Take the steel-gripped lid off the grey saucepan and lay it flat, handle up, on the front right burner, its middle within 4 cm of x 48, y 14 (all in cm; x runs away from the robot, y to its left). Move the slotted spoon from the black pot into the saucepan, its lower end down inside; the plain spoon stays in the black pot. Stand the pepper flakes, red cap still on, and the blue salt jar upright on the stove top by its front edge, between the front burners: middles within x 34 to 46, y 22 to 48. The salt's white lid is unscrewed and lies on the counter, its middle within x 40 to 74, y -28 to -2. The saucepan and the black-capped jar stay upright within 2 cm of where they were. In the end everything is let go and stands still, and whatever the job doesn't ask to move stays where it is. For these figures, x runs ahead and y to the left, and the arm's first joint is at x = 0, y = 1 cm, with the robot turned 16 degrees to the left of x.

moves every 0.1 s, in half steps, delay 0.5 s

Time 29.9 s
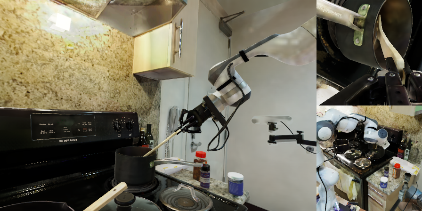C498 R519525426422563495437422499008e633444338

R479522515507502503492
R481524514507502503492
R480528512
R483524514
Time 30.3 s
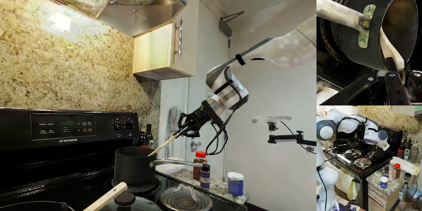C498 R517528426422563495437422499008e631444340

R485522514
R487518515
R487516515
R487514515
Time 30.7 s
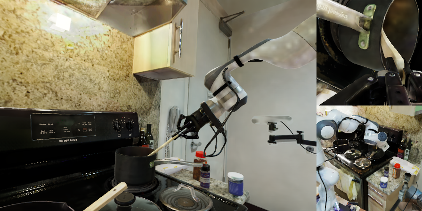C498 R516530426422562495438422499008e629444340

R487514515506500501530
R488512513504500499530
R492508512502500500528
R492498510502500502519
